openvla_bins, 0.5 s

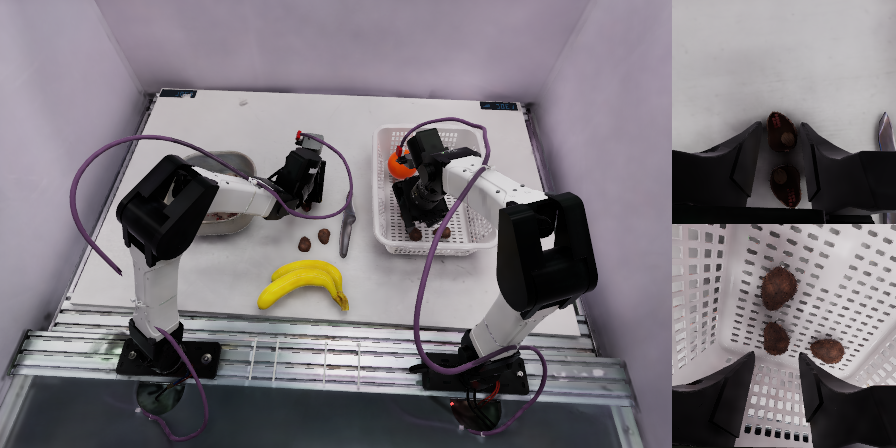R 185 0 890, -7 26 96, 96 -25 14, 46. L -69 -99 997, 15 -39 91, 98 17 -9, 42. Camera 821, -1 -52 -85

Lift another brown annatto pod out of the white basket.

128 128 128 128 128 128 141 126 125 106 139 130 127 129
